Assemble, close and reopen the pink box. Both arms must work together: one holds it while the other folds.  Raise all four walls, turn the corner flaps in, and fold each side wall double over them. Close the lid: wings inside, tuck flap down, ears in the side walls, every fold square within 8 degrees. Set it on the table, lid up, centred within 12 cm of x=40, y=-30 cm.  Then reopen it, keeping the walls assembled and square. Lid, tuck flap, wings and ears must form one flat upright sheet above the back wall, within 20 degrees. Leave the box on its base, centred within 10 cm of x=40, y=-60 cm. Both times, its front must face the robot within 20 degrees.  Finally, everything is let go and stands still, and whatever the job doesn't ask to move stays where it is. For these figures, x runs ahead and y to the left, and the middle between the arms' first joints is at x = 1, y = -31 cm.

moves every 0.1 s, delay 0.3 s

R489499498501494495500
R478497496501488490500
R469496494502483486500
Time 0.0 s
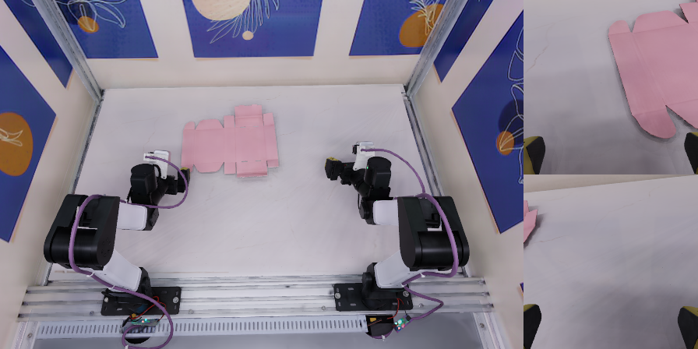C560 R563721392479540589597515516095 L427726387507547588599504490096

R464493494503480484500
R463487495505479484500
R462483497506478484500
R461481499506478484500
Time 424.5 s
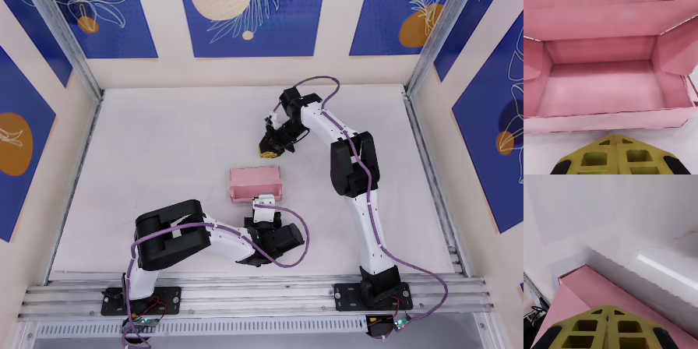C560 R497728396434572481573568506000 L499730358494538592600503506000

R502514489495497497500
R502514490495498498500
R502514490495498498500
R502513491495498498500
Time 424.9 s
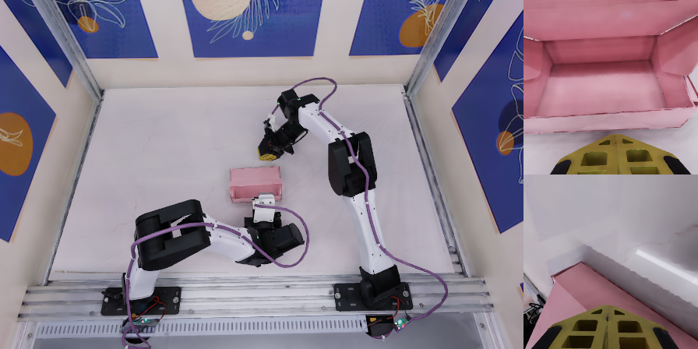C560 R497729395435573478573568506000 L499730358494538592600503506000

R502510493496498498500
R501505495497499499500
hold
R499496501
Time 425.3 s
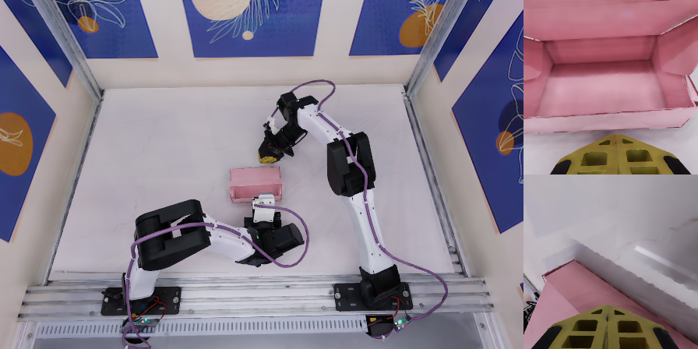C560 R497732393436573475574567505000 L499730358494538592600503506000

R499496502
R499496502
R499497501
R500498501
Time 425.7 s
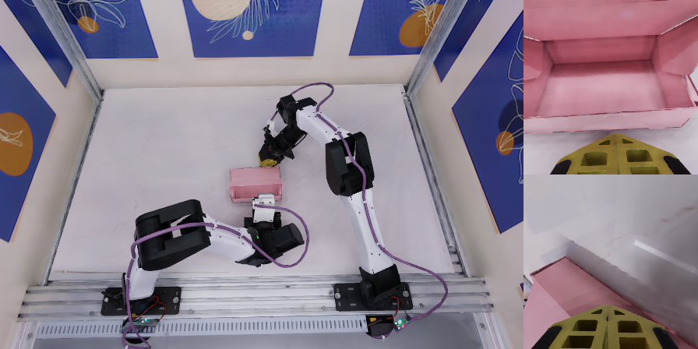C560 R498733392437573472575566504000 L499730358493538592600503506000

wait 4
L500500504
L500500508500499499500
L500501510
L501501510
L503501507
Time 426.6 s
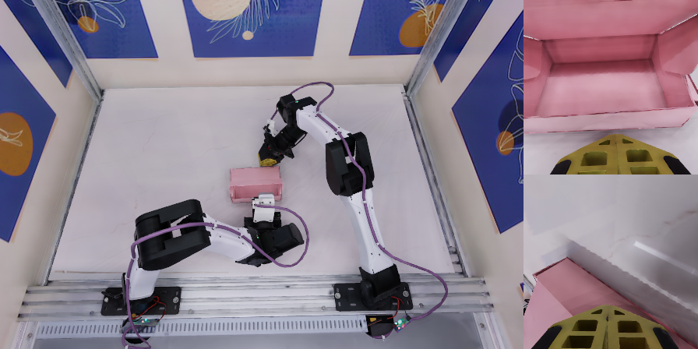C560 R498733392437573473575566504000 L499730358493538592600503506000

L504502505
L503502505
L503503505
L502503505
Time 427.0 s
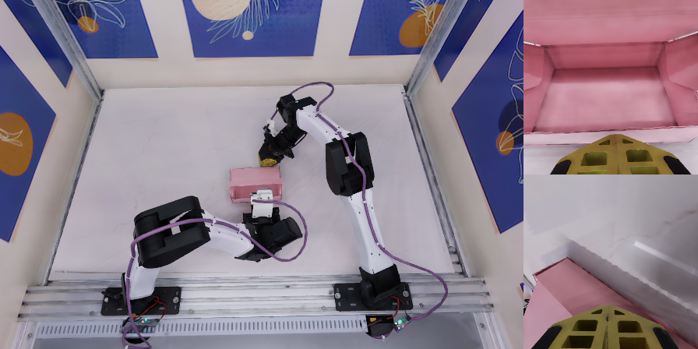C560 R498733392437573473575566504000 L498730361493538592600502507000

L502503505
L502504505
L502504503
L503504502
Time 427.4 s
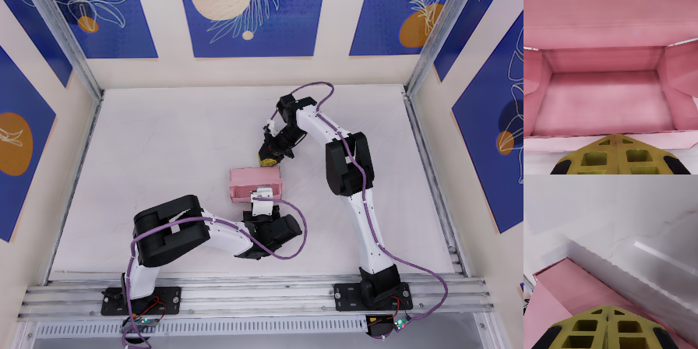C560 R498733392437573473575566504000 L498730363493538592600501507000

L503505501
L503505500
L502505500
L502505500
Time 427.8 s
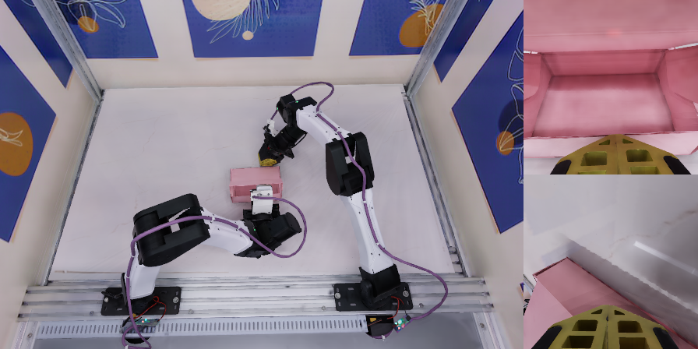C560 R498733392437573473575566504000 L498729363493538592600501507000

L502505500
L501505500
L501504500
hold
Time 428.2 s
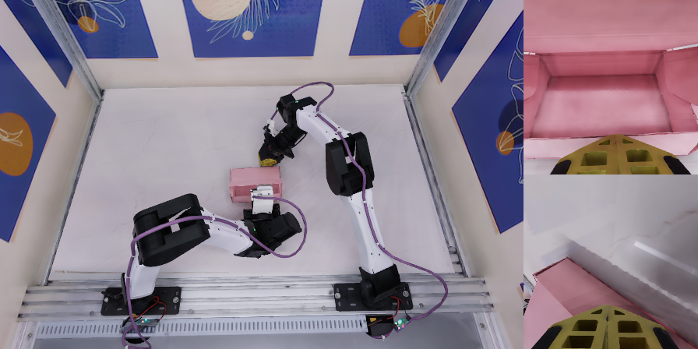C560 R498733392437573473575566504000 L498729364493538592600501507000

hold
hold
hold
hold
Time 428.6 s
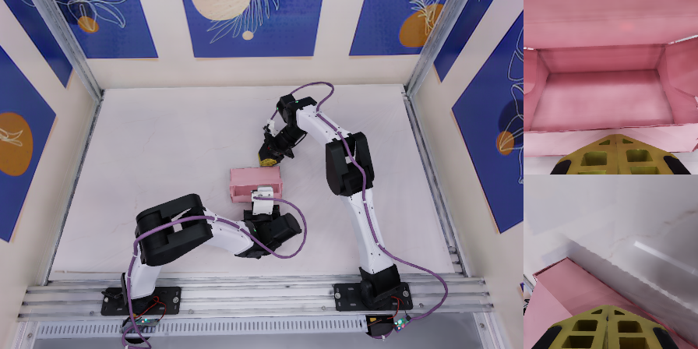C560 R498733392437573473575566504000 L498731363493538592600502507000

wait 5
L502498492
L503497485
L499492477496499500500
L495487471491499500500
L489480469487498500500
L486474469484498499500
L484471469483498499500
L482473468482499500500
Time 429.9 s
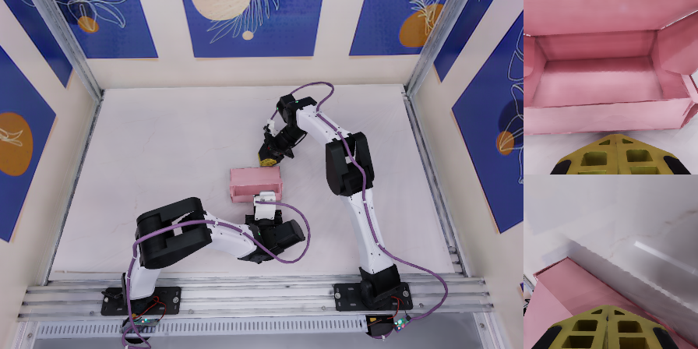C560 R498733392437573473575566504000 L500731358494543590600502506000

L479475467481499502500
L478475467481499503500
L481481475485499503500
L483489481490499503500
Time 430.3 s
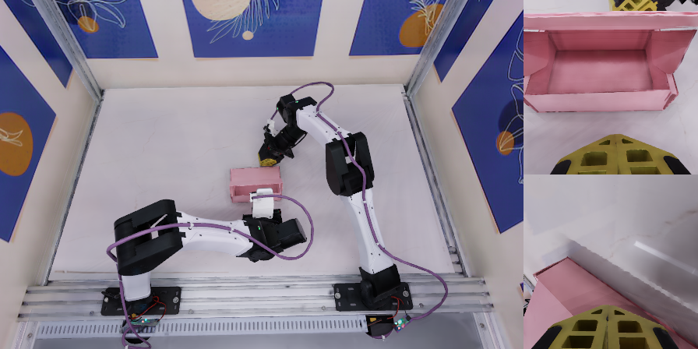C560 R498733392437573473575566504000 L499722351496556583600498506000

L484495487494499504500
L487496490497499503500
L490494492
L491493493
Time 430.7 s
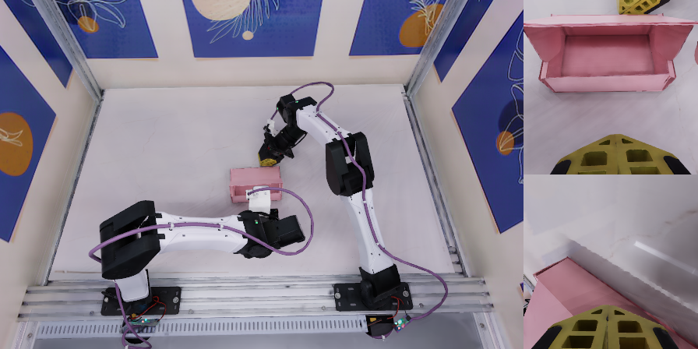C560 R498733392437573473575566504000 L497718346495566575600499507000

L493493494
L494494496
L496498498
L497500500
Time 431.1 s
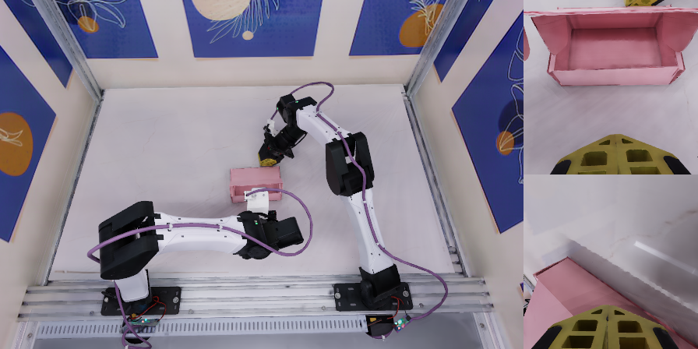C560 R498733392437573473575566504000 L495718345494567574600501507000

L499501500
hold
hold
L498481513492500500500
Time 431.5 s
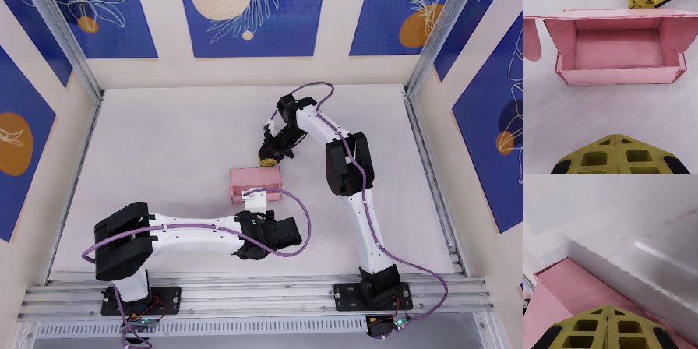C560 R498733392437573473575566504000 L494716344494567574600501508000

L496462525483501499500
L497456531480501498500
L494463530481502499500
L493482519481505503500
L494492515480506505500
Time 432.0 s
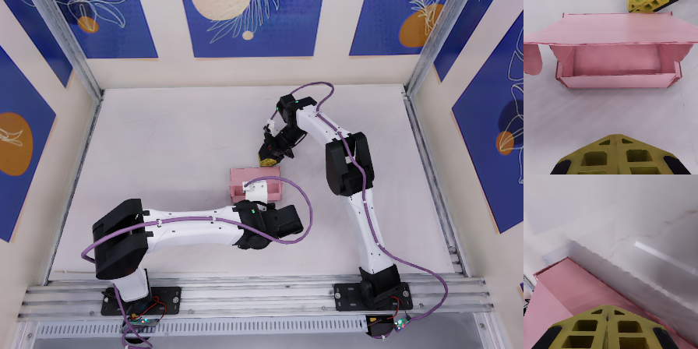C560 R498733392437573473575566504000 L495710349494573568600499510000

L496503519479505505500
L497514520479505505500
L497521517479505505500
L499520509483505504500
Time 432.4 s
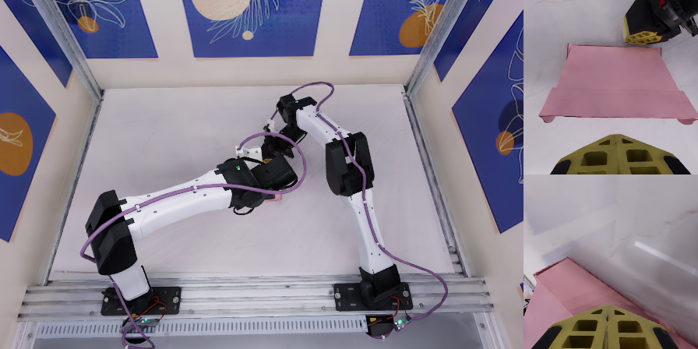C560 R497733392437573473575566504000 L494697358498582557599495511000

L501519506488505502500
L502519504491504501500
L502519506493503501500
L502521509494502502500
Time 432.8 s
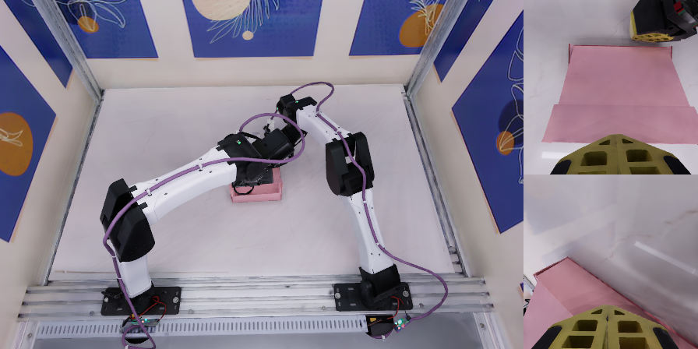C560 R497733392437573473575566504000 L492699363496590544599499510000

L502521510495502502500
L502521510495502501500
L503519510496502500500
L503516510497502500500
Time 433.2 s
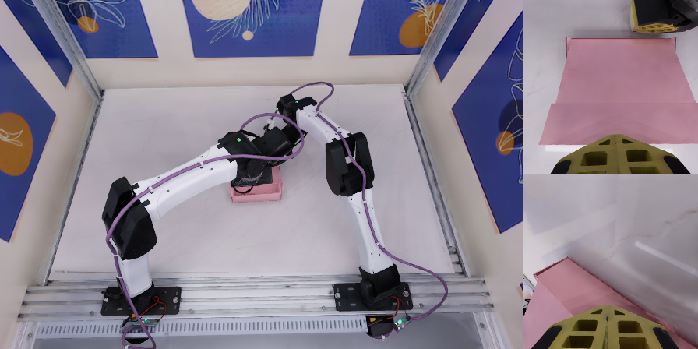C560 R497733392437573473575566504000 L492701363497592540600500509000

L503516508497502500500
L503516508497501501500
L503516508
L503515508
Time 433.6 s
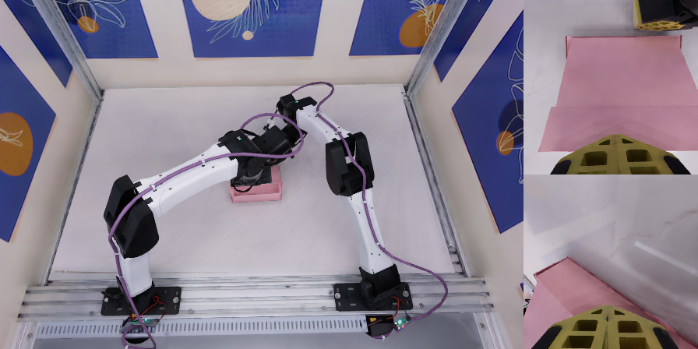C560 R497733392437573473575566504000 L492702364496592538600501508000

L503514508
L503510507
L504504505
L505500504
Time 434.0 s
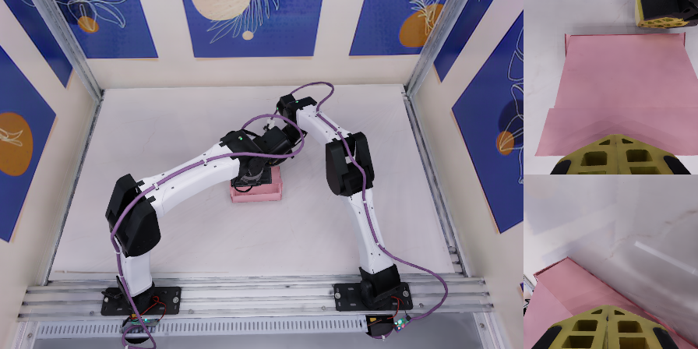C560 R497733392437573473575566504000 L491705364495593536600502508000

L504499503
L503499502
L501499501
hold
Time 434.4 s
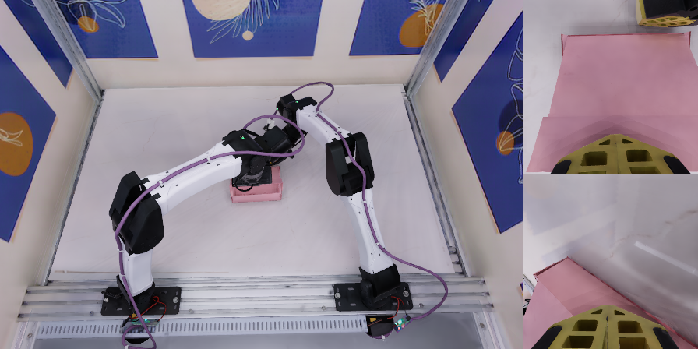C560 R497733392437573473575566504000 L492707365495593535600502507000

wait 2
L501503496
L501508491
L500513488501500500500
L498517485502500501500
L499515484503500500500
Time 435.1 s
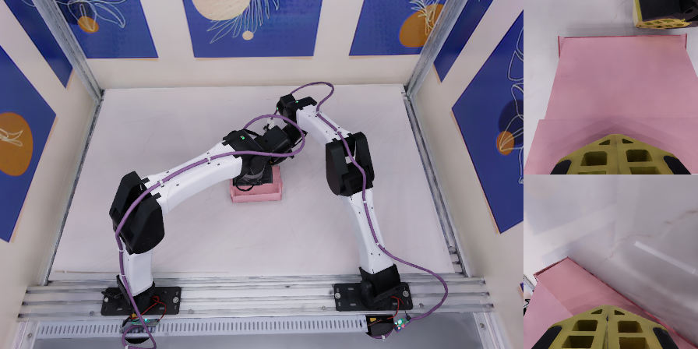C560 R497733392437573473575566504000 L493707366496593536600501507000

L501508485505499498500
L501505487508499498500
L500504489510498498500
L499505490512498499500
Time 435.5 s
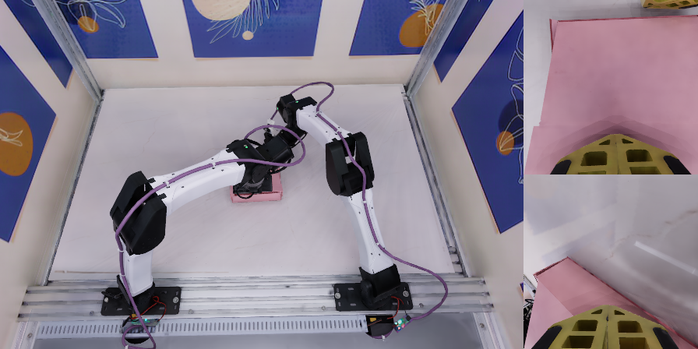C560 R497733392437573473575566504000 L492714363494594534600504506000

L499506491512498499500
L498504493512498499500
L498503496511497498500
L498501497511497498500
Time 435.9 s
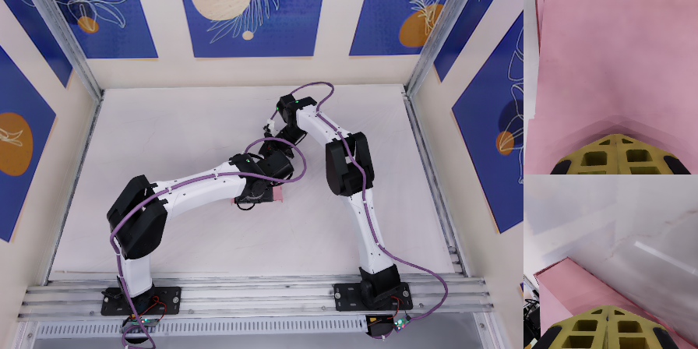C560 R497733392437573473575566504000 L493720359495592538600503505000

L497500497511497498500
L497498497510498498500
L497497497509498498500
L497496497509498498500
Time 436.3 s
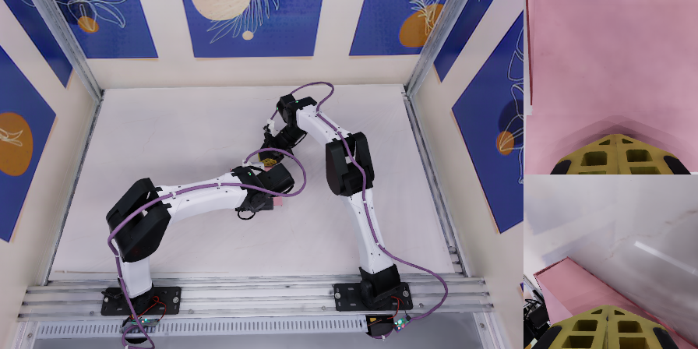C560 R497733392437573473575566504000 L493724357495590543600503505000

L497495497508498499500
L496496496507498499500
L496497497507498499500
L494497496507498500500
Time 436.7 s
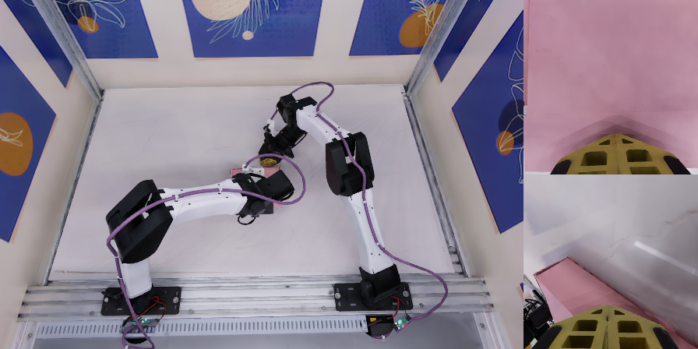C560 R497733392437573473575566504000 L493727357495588547600502506000

L495495496506498500500
L495493497505498500500
L495492497505498500500
L494493497505499500500
